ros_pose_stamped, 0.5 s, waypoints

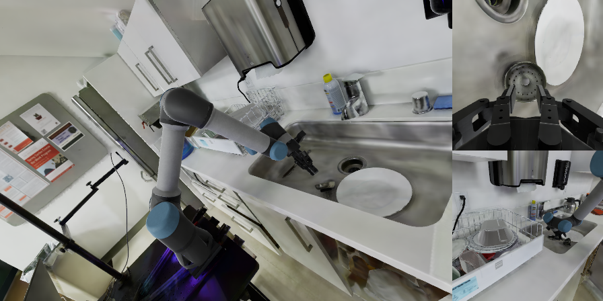R 550 -148 91, -20 -66 -73, -17 -71 68, 29. Camera 61 -732 751, 33 84 -43, 66 -53 -54
pose: {position: {x: 0.5503, y: -0.1481, z: 0.0913}, orientation: {x: 0.923, y: -0.114, z: -0.062, w: 0.363}}
gripper: {position: 0.0294}

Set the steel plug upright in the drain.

pose: {position: {x: 0.5333, y: -0.1901, z: 0.0403}, orientation: {x: 0.923, y: -0.102, z: -0.064, w: 0.365}}
gripper: {position: 0.0296}
